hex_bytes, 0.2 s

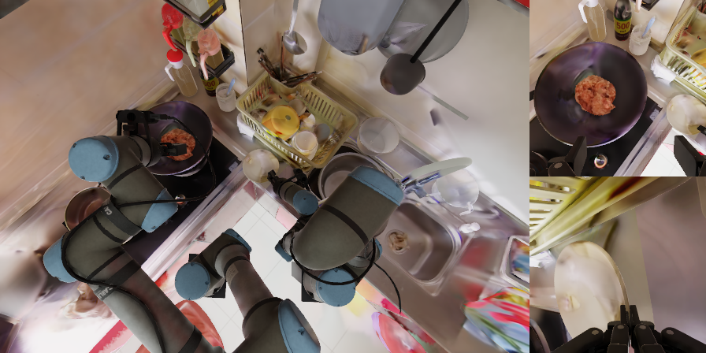R 23 1064 311, -35 78 51, 46 62 -64, 4. L -284 669 291, 2 88 47, 100 -1 -2, 88. Camera 1095, 0 96 29, 100 0 0

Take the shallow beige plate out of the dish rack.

7FD809815800800800FF0800800800800800800000
